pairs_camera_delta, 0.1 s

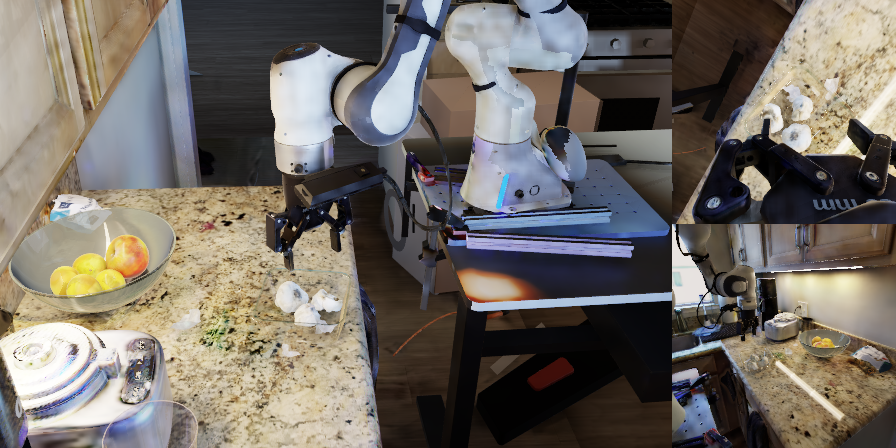R -37 59 1148, 7 88 46, -82 32 -48, 87. Camera 796, 0 -86 -51

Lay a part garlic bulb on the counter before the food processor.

position x=-15 y=+22 z=+14 rotation rx=+4.2 ry=+3.2 rz=+6.5
